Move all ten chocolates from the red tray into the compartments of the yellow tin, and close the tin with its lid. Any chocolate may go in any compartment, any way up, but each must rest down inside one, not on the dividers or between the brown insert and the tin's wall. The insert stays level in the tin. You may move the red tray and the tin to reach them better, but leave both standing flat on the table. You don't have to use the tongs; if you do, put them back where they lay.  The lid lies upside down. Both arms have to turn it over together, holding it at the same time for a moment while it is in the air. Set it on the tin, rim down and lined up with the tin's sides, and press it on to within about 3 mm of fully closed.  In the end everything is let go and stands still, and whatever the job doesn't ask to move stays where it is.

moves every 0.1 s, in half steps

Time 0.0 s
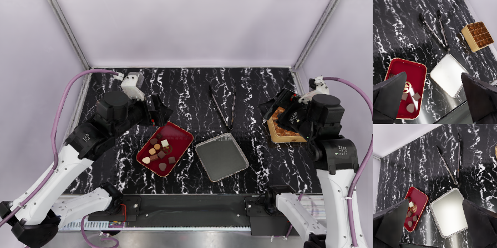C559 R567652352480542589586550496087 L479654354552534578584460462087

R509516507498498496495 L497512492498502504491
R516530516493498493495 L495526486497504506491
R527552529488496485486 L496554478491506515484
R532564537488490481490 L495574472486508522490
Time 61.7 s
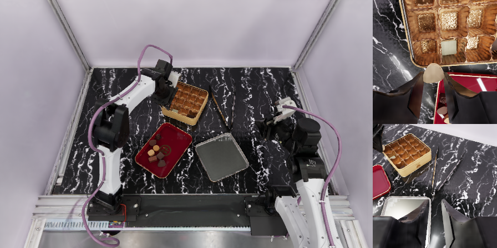C559 R564676357458524588590500543022 L476717401519592535589499455030

L501484546510490497500
L501486544510492497500
L501484544512492497500
L500482538512492497500
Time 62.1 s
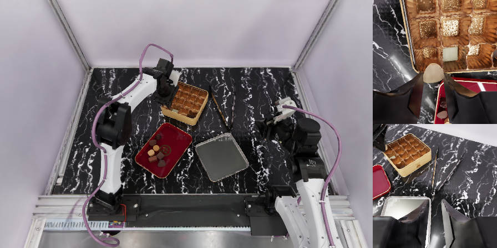C559 R564676357458524588590500543022 L477718403519592534590498456030

L498480534512492497500
L498476534512492497500
L497474532512492497500
L497476532512492497500
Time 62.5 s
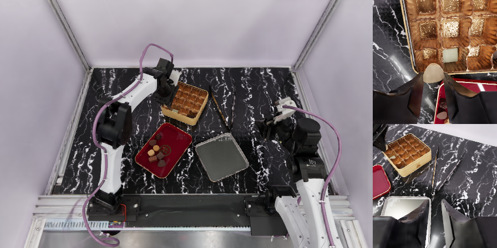C559 R564676357458524588590500543022 L477718404519592535590498456030

L497478530512494499500
L497482526510494499500
L498488520508496499500
L501494514
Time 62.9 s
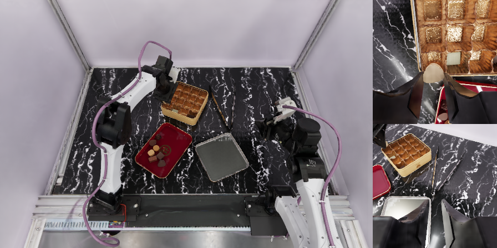C559 R564676357458524588590500543022 L476716406518591538591500459030

L503498508
L505498506
L504498504
L502498504
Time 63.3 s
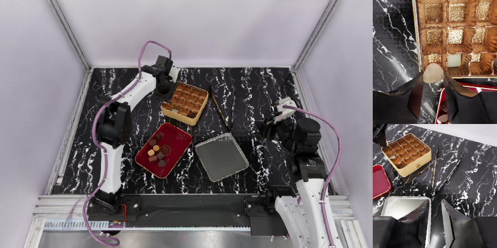C559 R564676357458524588590500543022 L476716407518590539591500459030

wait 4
L501514492496502500500
L501528486492502503500
L498538484490502503500
L498546482488502505500
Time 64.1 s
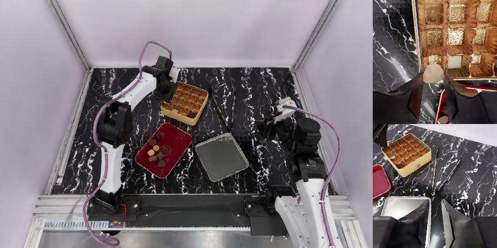C559 R564676357458524588590500543022 L477717407517591539591500459030

L498550482486502505500
L496552480486502505500
L498538484488502503500
L499520490494502503500
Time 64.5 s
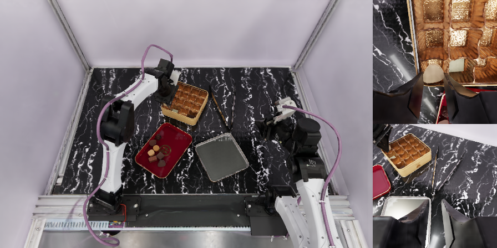C559 R564676357458524588590500543022 L476722407516592536591500459030

L499510490
L499512490
L499512490
L499510490
L499512490496502500514
L499512490496502500505
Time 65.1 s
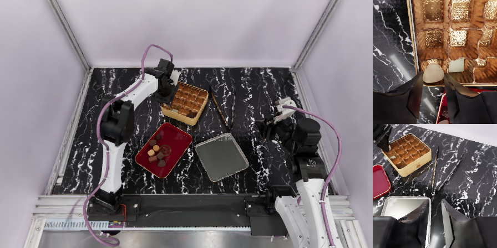C559 R564676357458524588590500543022 L477722407516592536591500459036

L499512490
L499512488494502501495
L499512488494502501500
L499512488
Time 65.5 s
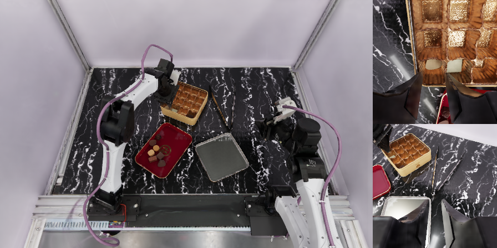C559 R564676357458524588590500543022 L477722407516592536591500459035

L497510488
L497476490498500500500
L497440492502500500500
L497414466504494498500
L498390440507486493500
L500398422511478491500
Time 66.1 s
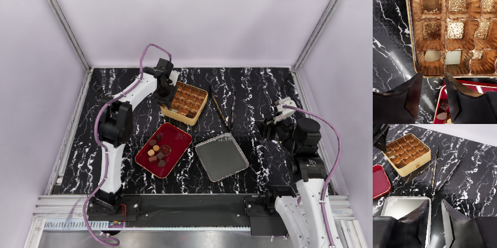C559 R564676357458524588590500543022 L475718402515593534592499462035

L501418407511472489500
L507450407511470489500
L510474439509474491500
L509482447511472491500
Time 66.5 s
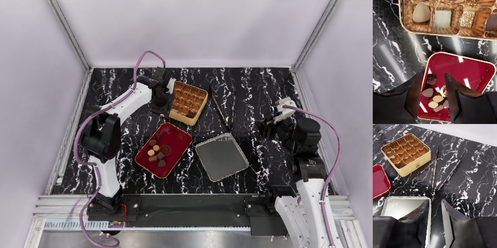C559 R564676357458524588590500543022 L474714386514593534596496471035

L509478451515470490500
L507476435515468488500
L511466453517474488500
L512464457519472488500
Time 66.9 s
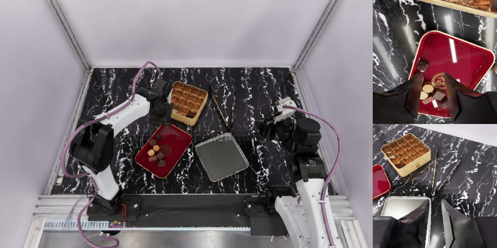C559 R564676357458524588590500543022 L474716374512593535598494482035

L511472453517470488500
L507484433513466491500
L507478449513472491500
L507480451515470490500
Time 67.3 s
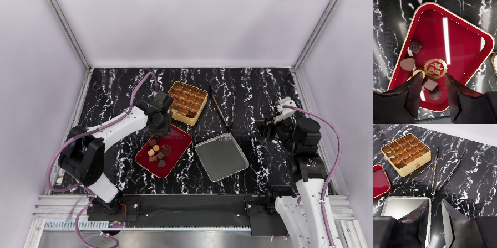C559 R564676357458524588590500543022 L475717363510592537599492492035

L505484449515468490500
L503494431513464491500
L503488449511470491500
L502496458513468491510
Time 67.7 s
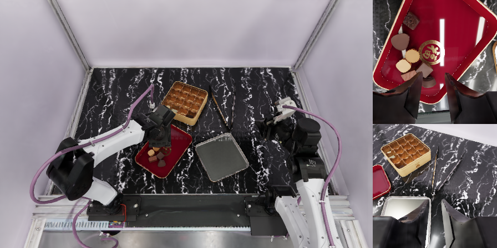C559 R564676357458524588590500543022 L475718352508591540599490503036

L498504464511468491510
L498514458509470493508
L502508466511472493500
L504496483513476493500
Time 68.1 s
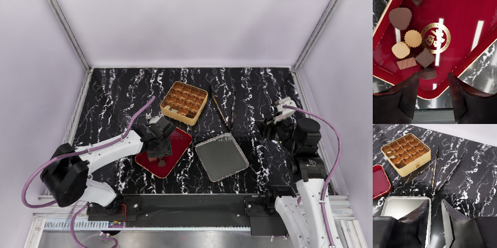C559 R564676357458524588590500543022 L475723343505592539599489513045

L505496491513478493500
L504496498513480493500
L504496498513484493500
L502496500514486495500
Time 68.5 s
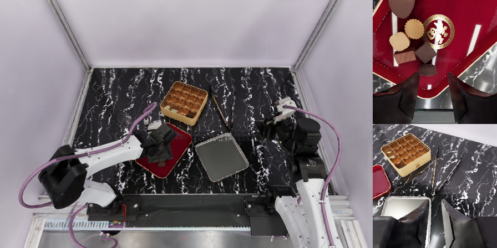C559 R564676357458524588590500543022 L475725340504591540597488519045

L504494502514486495500
L504492504512488495500
L503492506510490497500
L501494508510492499500
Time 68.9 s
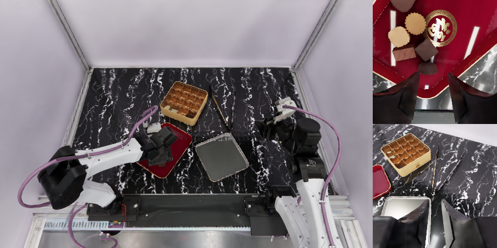C559 R564676357458524588590500543022 L475726339503591541597487522045

L501492510510494499500
L501492510510494499500
L501490510508496499500
L501488512508496499500
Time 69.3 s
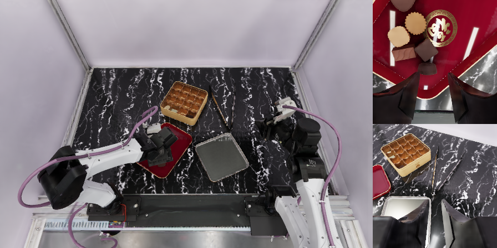C559 R564676357458524588590500543022 L475727339503591541596486522045

L499488510508496501500
L499488510508496501500
L501490510508496499500
L503490508506498499500
L503490506
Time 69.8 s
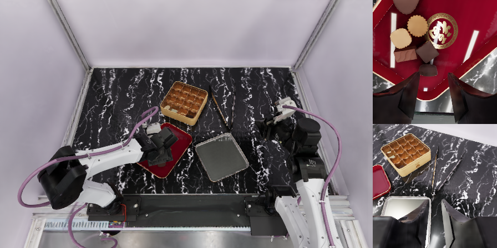C559 R564676357458524588590500543022 L474727339502590543596487524045

L503492506
L504492504
L504494502
L504496502
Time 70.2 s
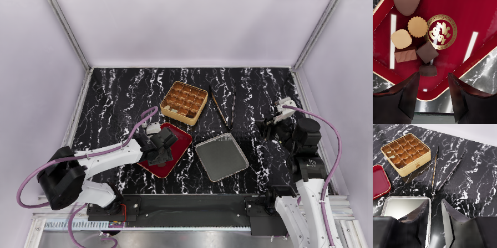C559 R564676357458524588590500543022 L474726340502590544596486524045

L504496502
L502496502
L504496502
L502496502
L502496502
L502496502
L502496502
L502496502
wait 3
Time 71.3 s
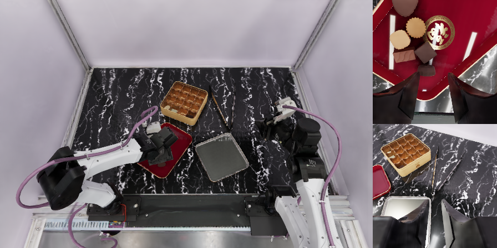C559 R564676357458524588590500543022 L475725340502589545596486523045

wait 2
L497514490496502504500
L492526483493504509500
L488538479489504513500
L484548478486502518500
L479556476484502520500
L477554476484502520500
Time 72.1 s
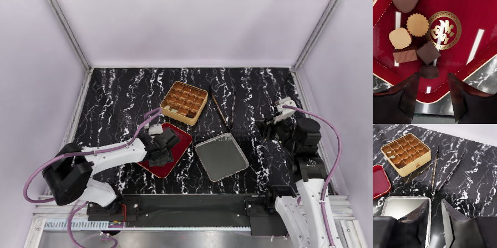C559 R564676357458524588590500543022 L474730339498591541597492523045

L482540480488502515500
L484530486491500511500
L489522487493500507500
L489518487495500507500
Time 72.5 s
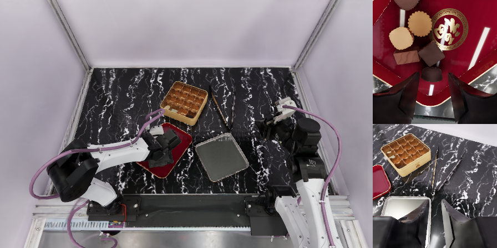C559 R564676357458524588590500543022 L473732338495592538597495523045

L489518487495500507500
L489518487495500507500
L489518487495500507494
L489516489495500507494
L491514489496500504488
L491510491496500502488
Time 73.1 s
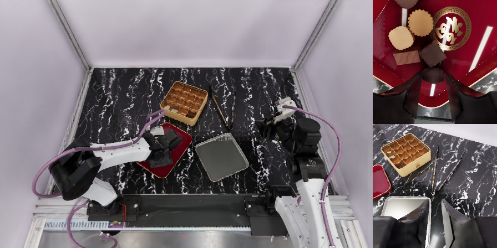C559 R564676357458524588590500543022 L473733338494593537597497523036

L491508491498500502488
L491508493498500502488
L491508493498500502494
L491508493498500502494
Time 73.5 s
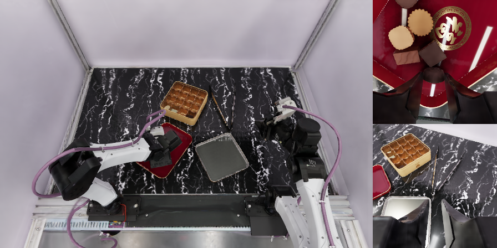C559 R564676357458524588590500543022 L473733338494593537597497523033

L493488493498500500494
L493466495500500500504
L499432506500506500500
L506396521504510498500
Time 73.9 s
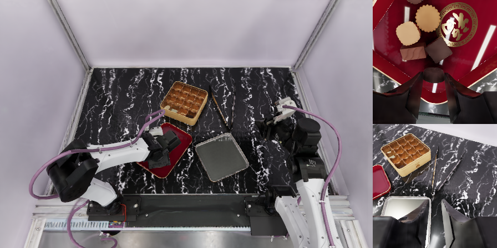C559 R564676357458524588590500543022 L472730336492593536597500523033

L526378554506522497500
L534376577506532497500
L529408585502536502500
L525442586498538504500
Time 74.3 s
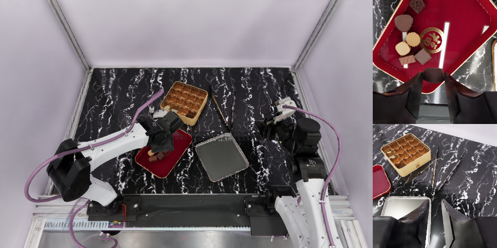C559 R564676357458524588590500543022 L477714348498591541599497512033

L526466578496538504500
L531474583498538502500
L540474592504536498500
L542474596505534493500
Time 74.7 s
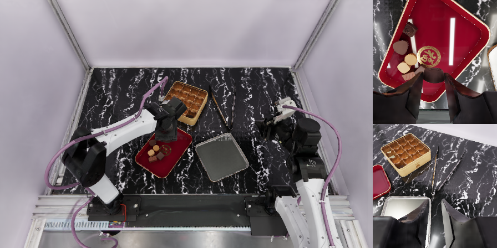C559 R564676357458524588590500543022 L480714358499593537600502498033

L547476602507534491500
L549474608509534491500
L552472611511534489500
L552472613513534489500
